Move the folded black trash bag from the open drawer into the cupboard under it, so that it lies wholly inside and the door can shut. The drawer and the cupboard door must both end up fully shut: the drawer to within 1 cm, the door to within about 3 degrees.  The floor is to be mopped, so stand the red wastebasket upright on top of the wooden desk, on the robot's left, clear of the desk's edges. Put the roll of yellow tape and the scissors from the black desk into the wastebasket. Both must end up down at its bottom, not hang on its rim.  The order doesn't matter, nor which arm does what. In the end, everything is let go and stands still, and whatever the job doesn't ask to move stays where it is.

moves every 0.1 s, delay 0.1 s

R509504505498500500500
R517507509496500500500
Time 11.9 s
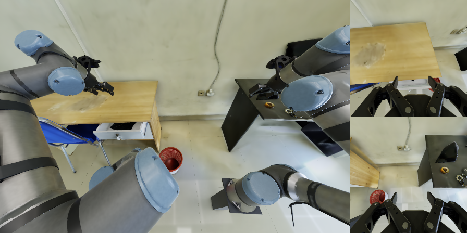C545 R608587369503588548600498496087 L400584381500588548600503496088

R534515519493500501500
R549520527490500501500
R565527535487500501500
R577532542485500501500
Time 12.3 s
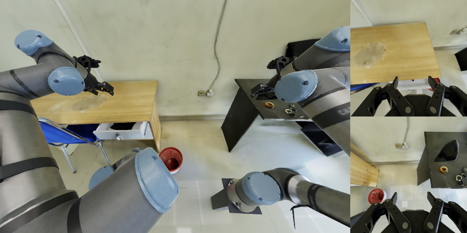C545 R615590373503590543600498496087 L400584381500588548600503496088

R585535546483500501500
R590537548483500502500
R592539548482501502500
R593540548482501502500
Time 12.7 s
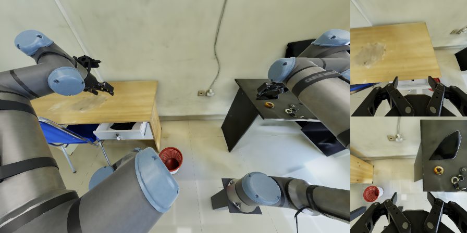C545 R634598383503595530600499496087 L400584381500588548600503496088

R593541548481501502500
R593541549481500502500
R592543548482500502500
R590545547482500501500
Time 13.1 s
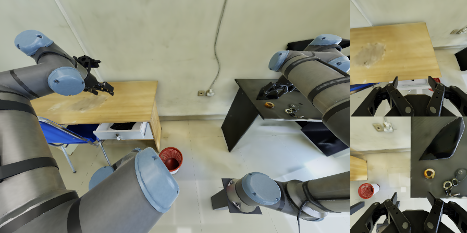C545 R656607395501599515600499495087 L400584381500588548600503496088

R578549540486500501500
R565552534489500501500
R547546524493500500500
R533540517496500500500
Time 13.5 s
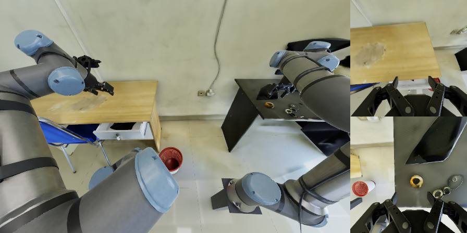C545 R674616404500600503600500495087 L400584381500588548600503496088

R520527510
R512517506
R506509503
R503504502
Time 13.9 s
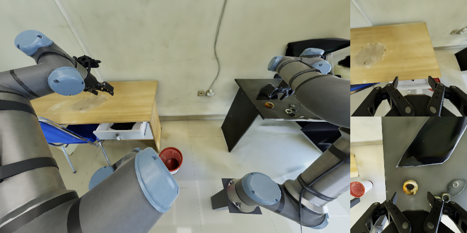C545 R681625408500600500600500495087 L400584381500588548600503496088

R502502501
hold
hold
hold
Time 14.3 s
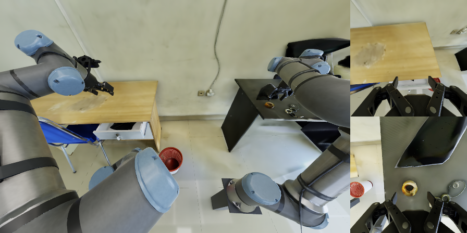C545 R682626408500600500600500495087 L400584381500588548600503496088

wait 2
R497508500
R495517500
R494526499
R494532499
R496531499
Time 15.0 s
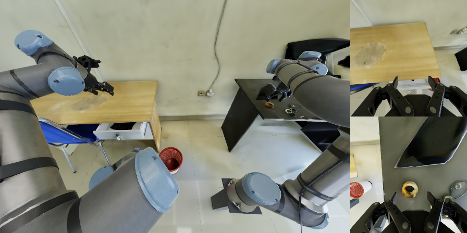C545 R681630409500600500600500495087 L400584381500588548600503496088

R497529499
R498521500
R499514500
R499508500499500500460
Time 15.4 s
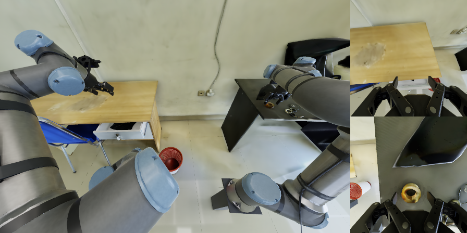C545 R681636408500600500600500495087 L400584381500588548600503496088

R499504500499500500460
R499502500500500500460
hold
R499501499500500500469
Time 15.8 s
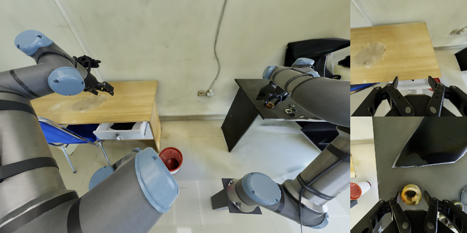C545 R681637409500600500600500495065 L400584381500588548600503496088

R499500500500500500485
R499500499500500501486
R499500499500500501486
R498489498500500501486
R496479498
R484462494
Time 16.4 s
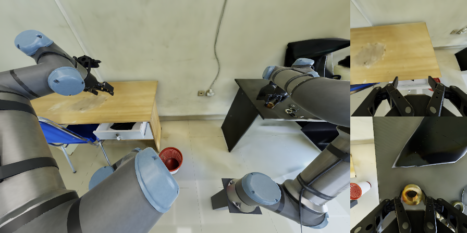C545 R680637408500600500600500495056 L400584381500588548600503496088

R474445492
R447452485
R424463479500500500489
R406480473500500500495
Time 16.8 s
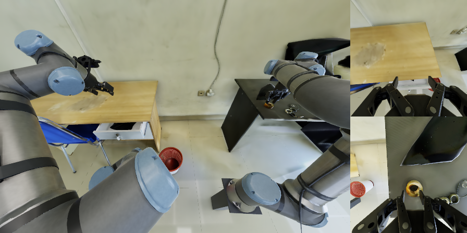C545 R676629407500600500600500495047 L400584381500588548600503496088

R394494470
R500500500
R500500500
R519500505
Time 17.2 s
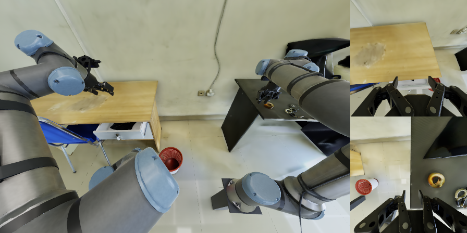C545 R655625402500600499600500495042 L400584381500588548600503496088

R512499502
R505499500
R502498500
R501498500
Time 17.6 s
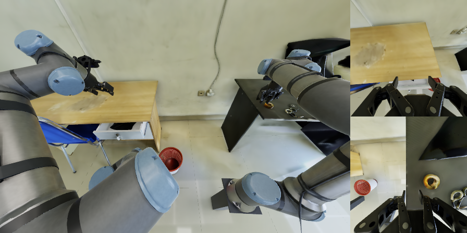C545 R660625403500600499600500495042 L400584381500588548600503496088

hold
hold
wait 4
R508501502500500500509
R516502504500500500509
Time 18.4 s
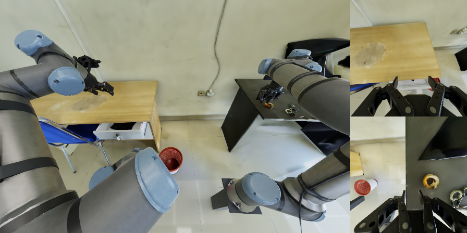C545 R660625403500600500600500495042 L400584381500588548600503496088

R530503508500500500526
R541504510500500500526
R548505512500500500532
R551505512500500500531
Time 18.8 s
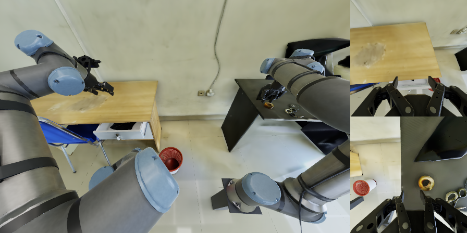C545 R666625405500600500600500495058 L400584381500588548600503496088

R544505510500500500522
R536504508500500500519
R524503506500500500507
R514502504500500500505
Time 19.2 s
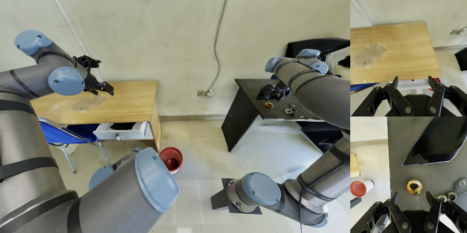C545 R677626407500600500600500495084 L400584381500588548600503496088

R507501502
R503501501
hold
hold
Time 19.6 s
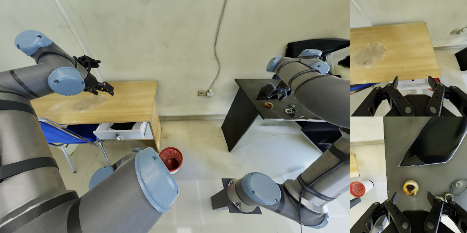C545 R679626408500600500600500495087 L400584381500588548600503496088

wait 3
R499509500
R499518500
R499527500
R499533500
R499533500
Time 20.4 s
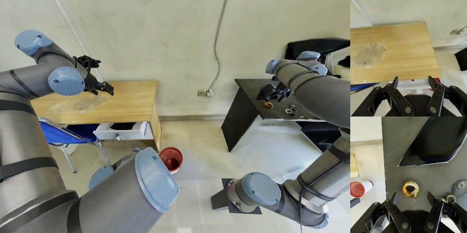C545 R679629408500600500600500495087 L400584381500588548600503496088

R499530500
R499522500
R499514500
R499508500500500500460
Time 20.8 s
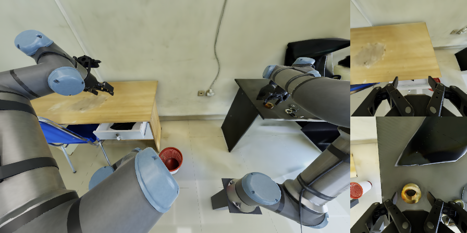C545 R679637408500600500600500495087 L400584381500588548600503496087

R499504500500500500460
R499502500500500500460
hold
R500499500500500500464
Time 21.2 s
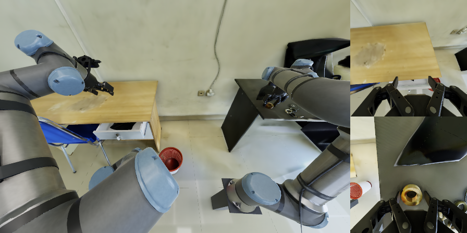C545 R679638408500600500600500495065 L400584381500588548600503496087

R500499500500500500479
R500499500500500500480
R500499500500500500480
R498488499
R496478498
R485461494
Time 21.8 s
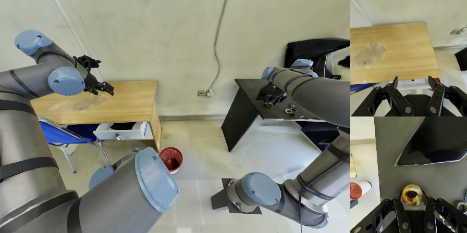C545 R679638408500600500600500495057 L400584381500588548600503496087

R474444492
R448451485
R426461479
R407478474
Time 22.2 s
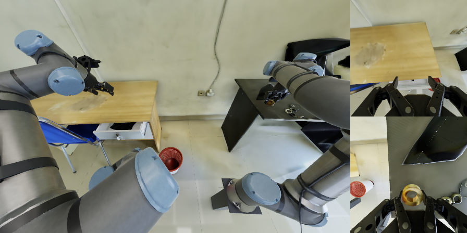C545 R675630406500600500600500495057 L400584381500588548600503496087

R395492470
R390502468
R387508468
R387514467
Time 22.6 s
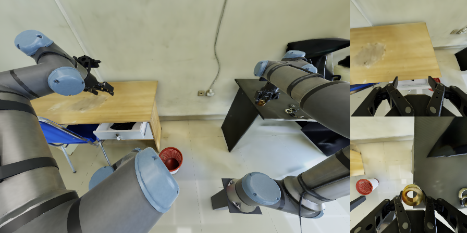C545 R648626400500600500600500495057 L400584381500588548600503496087

R388519466
R389526465
R391531464
R393536463
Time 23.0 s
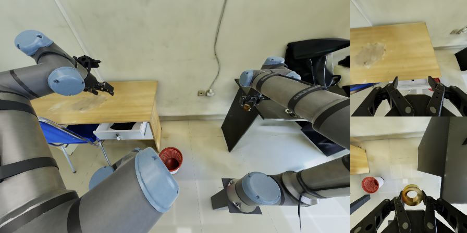C545 R621631392500600500600500495057 L400584381500588548600503496087

R394541463
R396546462
R398550462
R400553462
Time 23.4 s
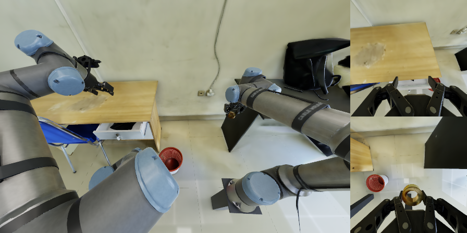C545 R595641384500600500600500495057 L400584381500588548600503496087

R402556462
R403557462
R404558462
R404559462
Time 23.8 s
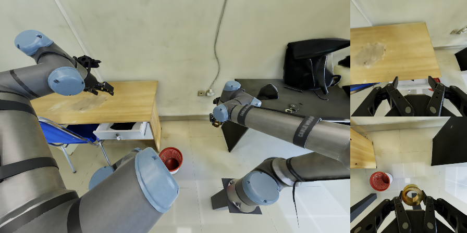C545 R571654375500600500600500495057 L400584381500588548600503496087

R404560462
R403560462
R403560462
R404563463
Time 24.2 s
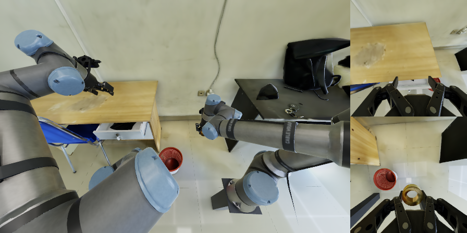C545 R547669367500600500600500495057 L400584381500588548600503496087

R405565463
R409570466
R411574468
R416580472
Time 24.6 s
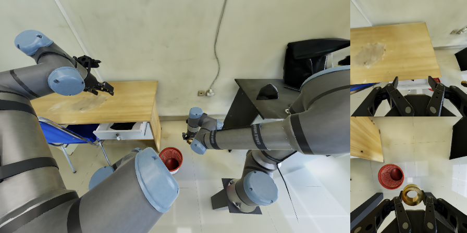C545 R524685358500600500600500495057 L400584381500588548600503496087

R420585476
R425591481
R430596484
R437600488
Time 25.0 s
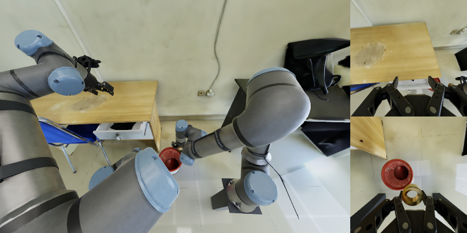C545 R507703353500600500600500495057 L400584381500588548600503496087

R443602492
R453595495
R461587498
R471569499
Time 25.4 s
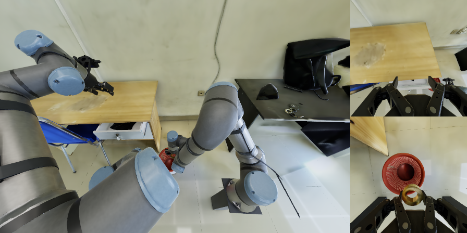C545 R492726350500600500600500495057 L400584381500588548600503496087

R478553500
R486534500
R491520501
R494510501
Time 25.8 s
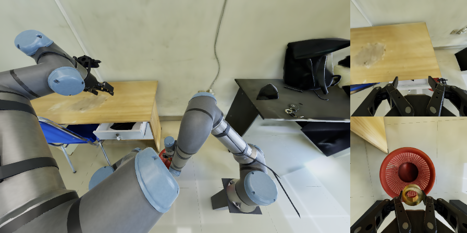C545 R485743350500600500600500495057 L400584381500588548600503496087

R496504501
R497501501
R497500501
R498500501
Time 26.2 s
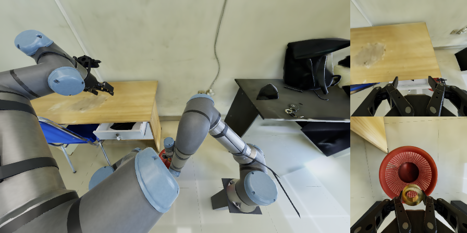C545 R485745350500600500600500495057 L400584381500588548600503496087

hold
hold
hold
hold
